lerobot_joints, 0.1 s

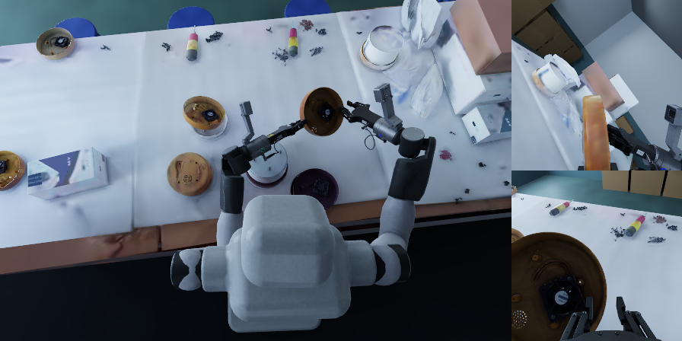R joints 12 29 16 -105 10 55 53, 527 -257 232, 73 53 -42, 54 -84 -12, 29. L joints -6 -11 10 -107 -51 58 -8, 466 -92 238, 51 -86 -5, -47 -33 82, 33. Camera -10 60 1136, 32 1 -95, -3 -100 -2
{"right_j1.pos": 12.3, "right_j2.pos": 29.2, "right_j3.pos": 15.9, "right_j4.pos": -105.5, "right_j5.pos": 9.8, "right_j6.pos": 54.9, "right_j7.pos": 53.4, "right_grip.pos": 41, "left_j1.pos": -5.6, "left_j2.pos": -10.8, "left_j3.pos": 9.5, "left_j4.pos": -106.7, "left_j5.pos": -51.1, "left_j6.pos": 57.9, "left_j7.pos": -8.1, "left_grip.pos": 47}

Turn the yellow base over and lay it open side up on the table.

{"right_j1.pos": 15.4, "right_j2.pos": 28.3, "right_j3.pos": 12.6, "right_j4.pos": -101.5, "right_j5.pos": 9.0, "right_j6.pos": 53.7, "right_j7.pos": 52.5, "right_grip.pos": 40, "left_j1.pos": -5.6, "left_j2.pos": -10.8, "left_j3.pos": 9.5, "left_j4.pos": -106.7, "left_j5.pos": -51.1, "left_j6.pos": 57.9, "left_j7.pos": -8.1, "left_grip.pos": 0}
